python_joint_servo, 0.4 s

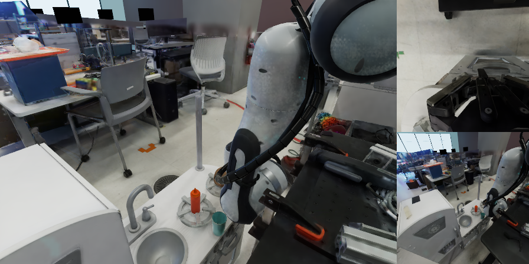R joints 16 89 -13 -92 28 174 -16, 474 -58 -9, -7 -18 -98, -5 98 -18, 0. Camera 270 427 631, 57 -65 -49, -75 -66 0
arm.servo_j([0.283, 1.547, -0.226, -1.614, 0.493, 3.028, -0.271])
arm.gripper.move(0.000)

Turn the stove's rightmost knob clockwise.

arm.servo_j([0.237, 1.642, -0.197, -1.521, 0.492, 3.127, -0.291])
